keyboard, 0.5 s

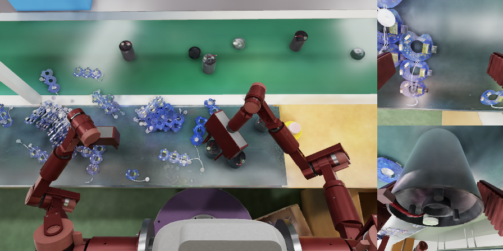R 75 1064 277, -37 90 -24, 54 0 -84, 73. L -354 1066 293, -2 100 -4, 100 2 1, 92. Camera 1126, -1 94 33, 100 2 0

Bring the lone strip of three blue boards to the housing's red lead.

R> d3 r12 w1 z6
